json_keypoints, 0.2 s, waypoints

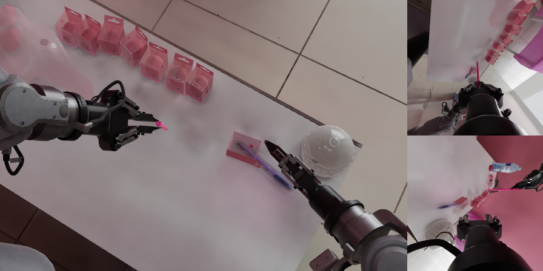R 425 4 147, 38 82 -42, -11 49 86, 61. L 333 190 246, 49 -43 -76, 84 46 28, 7. Camera 112 -31 1112, 27 16 -95, 51 -86 0
{"right": {"points": [379.8, -95.1, 198.0, 429.3, -16.3, 112.0, 420.7, 23.7, 182.0]}, "left": {"points": [274.6, 242.0, 337.5, 344.5, 196.7, 250.1, 321.5, 184.0, 242.5]}}

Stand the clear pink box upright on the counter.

{"right": {"points": [394.9, -73.3, 203.0, 457.9, -9.9, 113.3, 409.9, 42.0, 152.8]}, "left": {"points": [275.3, 243.3, 337.3, 342.2, 195.7, 249.2, 325.3, 186.5, 243.7]}}
